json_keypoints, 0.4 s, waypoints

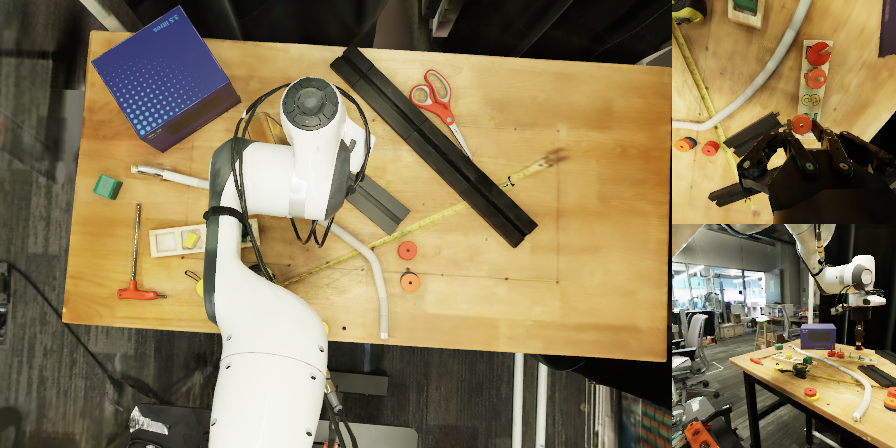R 736 0 79, 2 0 -100, 91 42 2, 35. Camera 547 -51 1023, 6 1 -100, 12 -99 0
{"arm": {"points": [733.1, -0.6, 199.0, 710.7, -11.8, 78.4, 760.9, 11.7, 79.6]}}

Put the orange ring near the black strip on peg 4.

{"arm": {"points": [731.4, 55.8, 202.8, 722.4, 51.4, 82.8, 740.5, 59.9, 82.8]}}
